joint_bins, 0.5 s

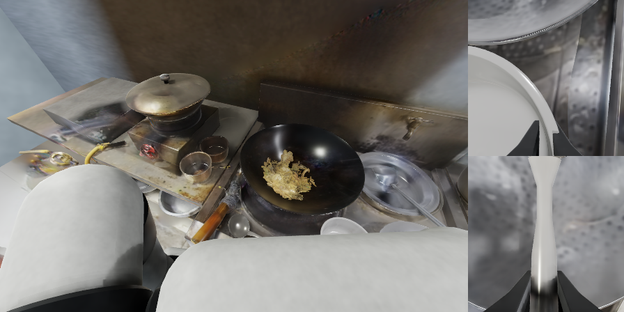R joints 49 -9 92 -129 -16 10 -96, 49 -489 126, 49 -2 -87, 5 -100 5, 16. L joints 1 11 -85 -109 -35 48 -36, 163 -266 102, -10 -67 -73, -95 29 -13, 7. Torso joints 689. Base. Camera 65 55 678, 68 0 -73, -3 -100 -3

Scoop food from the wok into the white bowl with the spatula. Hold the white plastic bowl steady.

128 129 129 127 129 129 127 0 125 131 125 119 128 134 127 0 128 128 128 128
